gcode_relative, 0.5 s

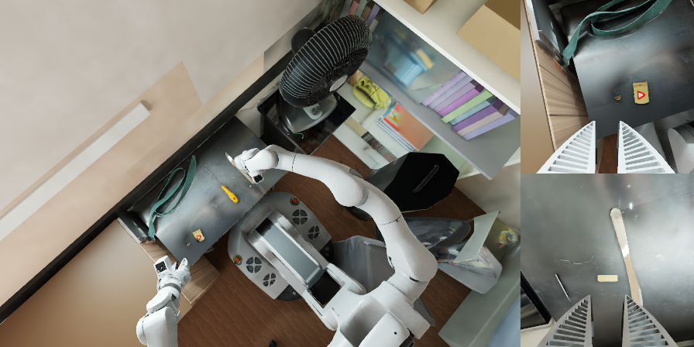R 710 -145 64, 33 -9 -94, 28 96 0, 41. L 557 349 146, 30 -9 -95, -30 -95 -1, 27. Camera 415 35 1300, 15 -15 -98, -70 -71 0

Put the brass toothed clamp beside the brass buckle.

T1 G91 G1 X-0.6 Y0.1 Z-3.4 A0.0 B0.0 C0.0 S42.3
T2 G91 G1 X0.0 Y0.0 Z0.0 A0.0 B0.0 C0.0 S29.1
